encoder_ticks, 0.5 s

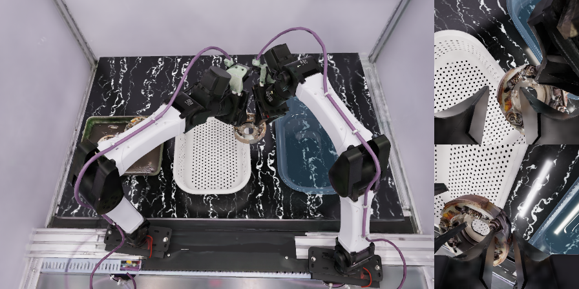R joints 31 118 119 -71 -16 9, 345 -31 197, 14 41 -90, 46 -84 -30, 23. L joints -36 91 77 -26 4 -12, 350 36 217, 59 -50 -63, -50 -84 20, 41. Camera -161 -2 973, 47 10 -88, 13 -99 -4
2405,3391,3402,1245,1866,2147,23,1644,3082,2924,1756,2092,1911,41

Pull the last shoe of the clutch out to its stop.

2405,3391,3402,1245,1866,2147,0,1639,3091,2910,1759,2086,1901,41
